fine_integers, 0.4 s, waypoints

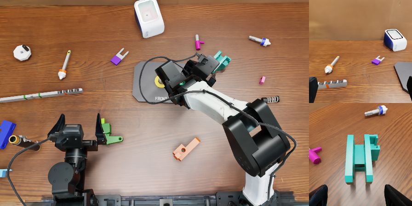R 426 -139 81, 62 -59 -52, -70 -72 -1, 62. L 244 248 178, 100 -1 -10, -1 -100 -1, 98. Camera 49 44 896, 31 -1 -95, -2 -100 0
42583,-13923,8122,22835,-9306,12856,6182,24400,24828,17801,23230,-183,21114,9768

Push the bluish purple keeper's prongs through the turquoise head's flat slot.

45590,-17134,5127,22787,-9032,12946,6276,24400,24833,17806,23221,-181,21128,9765
